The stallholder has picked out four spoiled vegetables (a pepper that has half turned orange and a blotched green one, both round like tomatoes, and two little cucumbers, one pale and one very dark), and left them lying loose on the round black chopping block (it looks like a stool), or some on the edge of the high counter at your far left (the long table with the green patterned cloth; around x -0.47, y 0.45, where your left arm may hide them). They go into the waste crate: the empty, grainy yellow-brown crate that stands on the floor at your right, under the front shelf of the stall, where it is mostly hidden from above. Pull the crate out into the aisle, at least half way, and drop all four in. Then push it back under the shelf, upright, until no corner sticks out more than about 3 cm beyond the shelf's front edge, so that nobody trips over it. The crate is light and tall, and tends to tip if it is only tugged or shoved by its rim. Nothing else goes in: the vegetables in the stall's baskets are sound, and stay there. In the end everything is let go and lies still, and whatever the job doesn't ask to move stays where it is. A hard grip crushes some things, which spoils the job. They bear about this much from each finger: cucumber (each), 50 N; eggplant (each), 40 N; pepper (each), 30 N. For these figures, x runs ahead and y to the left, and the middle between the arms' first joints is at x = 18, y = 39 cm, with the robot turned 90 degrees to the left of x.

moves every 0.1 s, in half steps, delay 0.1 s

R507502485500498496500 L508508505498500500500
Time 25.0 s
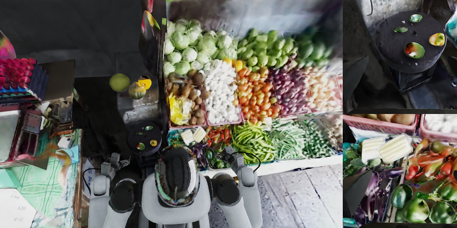C560 R584793353475560576595501530099e590742206 L421795344519560577597499477099e424746199

R514504473497494492500 L517514513496498500500
R531512438495488482495e511420463 L542530529490498503500
R546516410494482474495e504390452 L561542542486498503500e444542554
R557528381490478467492 L584550556482496501495e363518594
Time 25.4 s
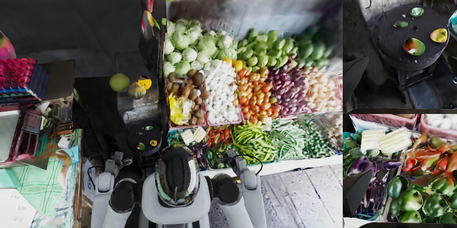C560 R588795342476564573592491539095e589731201 L427802349516566573598499480099e415750207

R567530371489476463494 L593562559478496504495
R569542371487474461492 L601576559474498506494e301498717
R569554375487472459494 L599588559471496508500e356526753
R566574389487470459491e500428494 L593592563469496512500e425552758
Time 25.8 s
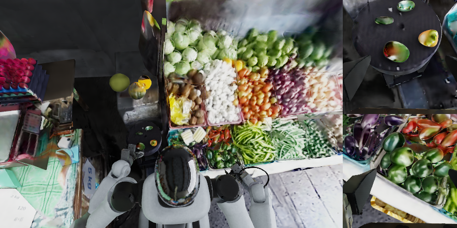C560 R601803317482575563575469558087e586712194 L445813361513576564599496485093e391755237

R565592401487472457493e516450501 L591590565471496514500e486566744
R550614422487470459491 L579576564475496512495e525562701
R540626439487470461494 L569560561480496507495e545550653
R530636468489472463492 L543538543488498505500
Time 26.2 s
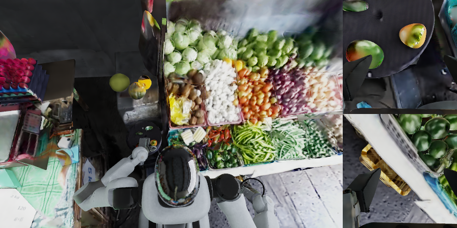C560 R614824301496584554546454576077e588709195 L462828372506587549599500489089e388764273

R523642484491474465494 L524524524494498502500
R518644497492474467492e545582537 L509514509e499490536
R518646499492474469494e545586543 L504506502e481474536
R516646501490474469492 L496500502
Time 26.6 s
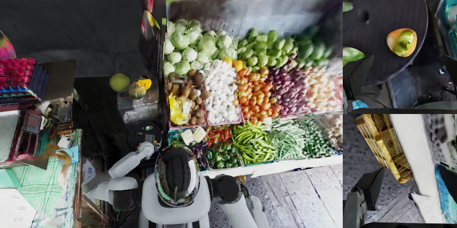C560 R620852300509587549516450585068e594724201 L465831375505588547600500490088e391766284

R518648497490476467495
R516636499492478471493 Le484476525
R514626495492480475500 Le478468534
R512588495493486480500 L496498502
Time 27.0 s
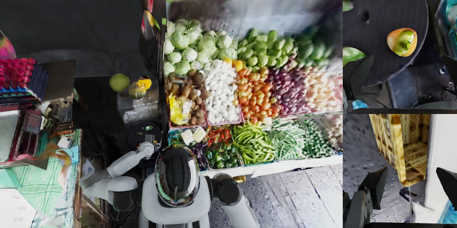C560 R624879301521586547490454588061e598741209 L465831376505588547599500490088e388763288

R506556496495492488500
R504526498498496496500 Le488478523
R500510498 Le488476525
L496498502
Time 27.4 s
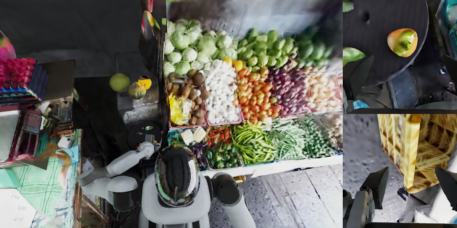C560 R625886300523586546485457589060e598748214 L465831376504588547599500490088e387760290

hold
hold
hold
hold
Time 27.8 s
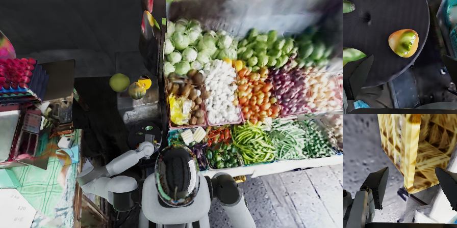C560 R625886300523586546485457589060e598748214 L465831375505588547599500490088e386759291

hold
hold
hold
R503514508502500500494 L500510506
R505528516502500500494 L501520510
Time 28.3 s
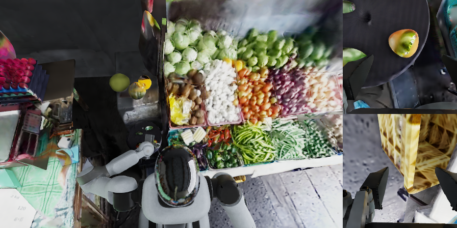C560 R625887301523586546485456589058e598750216 L465832376505588547599500490088e386759292

R512560531502500500490 L498546524498502502500e506496530
R517586543504500500493 L499566536e511498537
R521588545 L491572543
R521584535 L493574537
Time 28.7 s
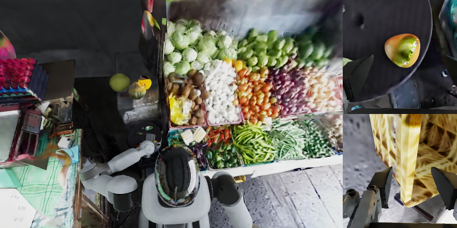C560 R628901309523584549485454587049e597760225 L466843382505588547599500488088e388759297

R518562525500502500492 L494556527500498502492
R511546515500502500492 L495536518500498502492e508496525
R506524502498500500484 L499516510500500500484e500486524
R500510498498500500484 L498504506500500502484
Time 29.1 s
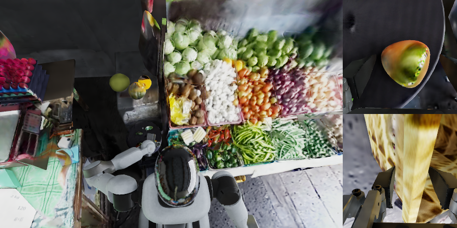C560 R631910314523584548485454588039e595768234 L466850386505588547599500489078e391760300

R500502498500500500484 L498502500500500502484
R500500500500500498484 L500502500500500500484
R500500500500500498492 L500502502500500500484e495486514
R500502500500500500492 L500502500500500500484e495484518
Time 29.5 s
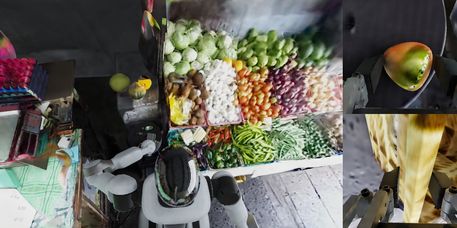C560 R631910314524585548485454588032e595768235 L465851386504588547599501489058e391759302

R500502500500500500492 L500502500500500500484
L498502500500500500492
L498502500500500500492
L500500498500500500492
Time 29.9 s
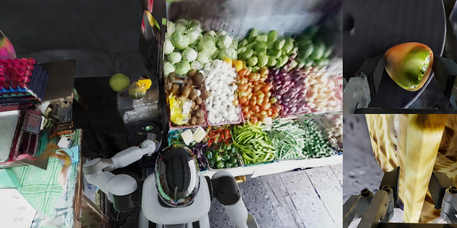C560 R631910314523585548485454588032e595768234 L465851386504588547599501489058e390758303

R501492492496500498490 L500490498502506500490
R501482486492500499490 L502478496506510502490
R505482456 L506448494514522503490
R511488433498502498484 L515424489520534503490
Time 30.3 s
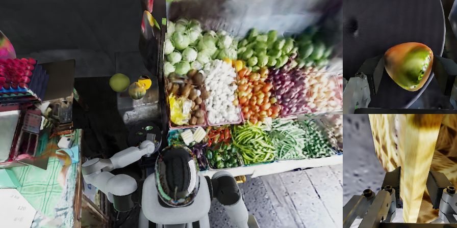C560 R630908310523586545485457589027e596766232 L465846385507586550598503481058e386754301

R516496413496504498484 L521408486526544504490
R515500399494504498485 L533400482528550504490
R513500399494504498486 L542406477528550504490
R513500401494504498487 L547412479530550504490
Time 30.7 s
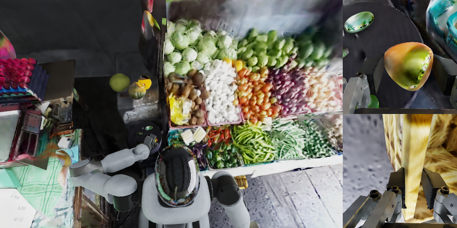C560 R632907295525587543486459590019e596761225 L470828383523575562586514451058e377743297

R515498405494502498487 L556424476530550504490
R517498400494504498492 L560432475528550504490
R517500399494504498492 L574444474528550504490
R516500395494504498492 L577450478530550504490
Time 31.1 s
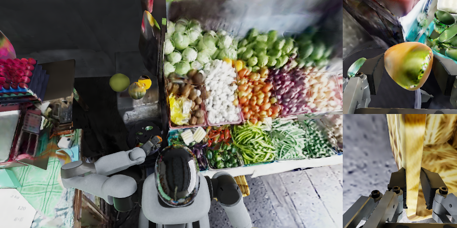C560 R634906280525587542486460591018e595757220 L482814378545562565562531428058e373735295

R513502407492504499490 L586464476528550504490
R510504419492504499490 L591470477528548504490
R500500500500500500490 L500500500500500500490
R500500500 L500500500500500500490
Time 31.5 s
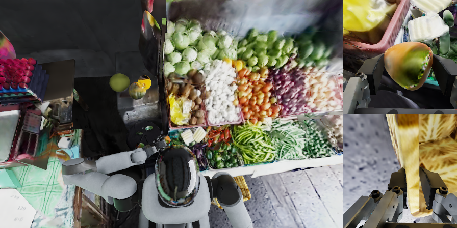C560 R635906273525587542487461591018e595755218 L494809375558555560544541420058e373734298

L520490495508512501490
R500502506 L523492492504508498490
R502502506
R502502504
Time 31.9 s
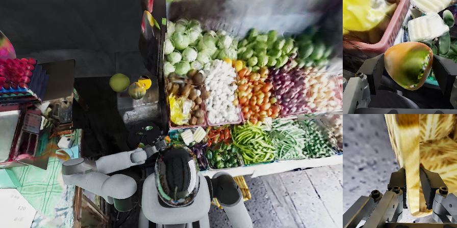C560 R634906275525587542486460591019e595755218 L496808374561553559540545420058e373734298

hold
R504502498
R504502498
R504502498
R500502506494502498490 L512496497504506502490
R497502514490502497490 L524496494506512502490
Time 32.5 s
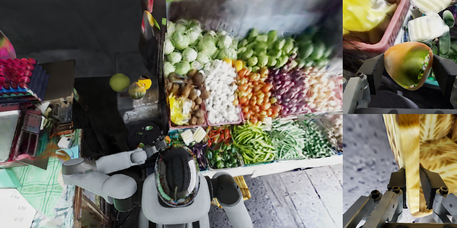C560 R634905276525588541486461591019e595755218 L497808374561552559538546420058e374735299

R494502523488500495490 L553494488514524501490
R494502527486500495490 L573492487520534505490
R494502525486502495490 L593490481524544504490
R493502519488502497490 L603486480530548504490e538530547
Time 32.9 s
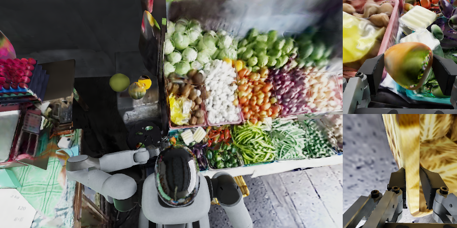C560 R632905282528590534485469594019e596756219 L512805370574545549517558421058e378737305

R498502504492502499535 L605490480531548506490e544534551
R502502496498500498535 L605490482529548506490
R502506498500494500528 L593488489528544504490
R500512498498490500510 L581492490524538504490
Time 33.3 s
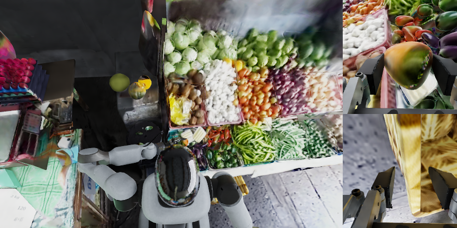C560 R632906283528591531484473595052e597757221 L534802365587539530489575435058e387742316

R504518500496488500500 L554500492516526505490
R502520504494486502500 L534496499510516503490e523512516
R504518502496486500492 L512502501504508502490e510512501
R504516502498488500492 L504498502
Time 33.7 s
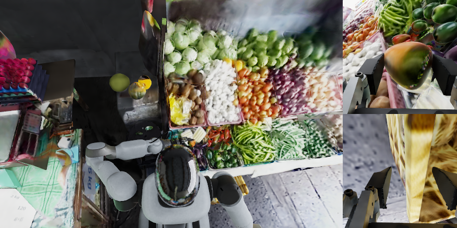C560 R633909284525592531475475594051e599758224 L542802363590539520478580444058e393743323

R500512496498494500484
R504504500498498500484
R500500502500500500484
R502500500500500500484
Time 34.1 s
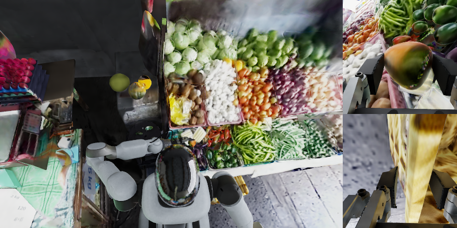C560 R633911283523592530473476593032e600759226 L542802363590539520478580444058e393744323

R500500500500500500484
R500500498500500500484
R502500494500500500485
R502500494500500500492
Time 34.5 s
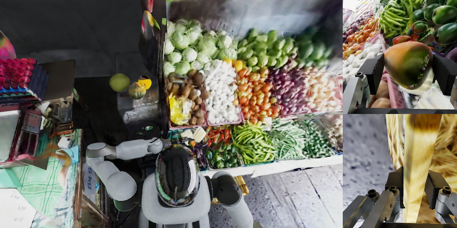C560 R633911284523592531473476593023e600759226 L542802364590539520478580444058e393744323

R502500496500500500492
R502500496498500500492
hold
hold
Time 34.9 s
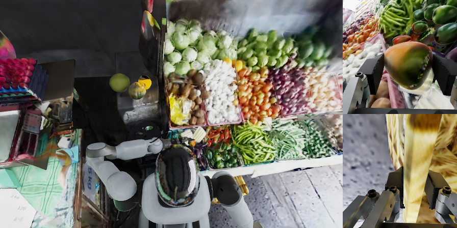C560 R633911284523592531473476593023e600759226 L542802364590539520478580444058e393744323

hold
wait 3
R501492492498502498477
R503484486494504496490
R506486471494508498490
